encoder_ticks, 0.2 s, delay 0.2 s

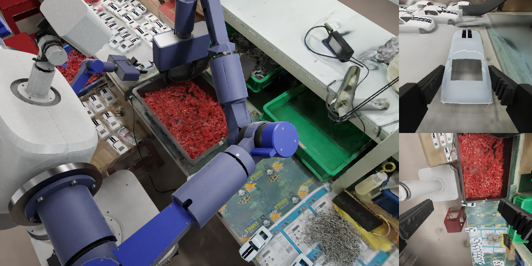R joints 37 97 39 -71 78 121 -8, 403 -11 427, -7 10 -99, 99 -13 -9, 82. L joints 44 118 -111 -106 1 50 33, 472 451 22, 82 0 -57, 0 -100 0, 51. Camera 111 -485 1023, 31 40 -86, 80 -61 1
2468,3154,2490,1244,2939,3424,1956,82,2553,3389,788,847,2060,2618,2428,51

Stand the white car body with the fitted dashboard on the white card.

2468,3154,2490,1244,2939,3424,1955,53,2553,3389,788,847,2060,2617,2428,64
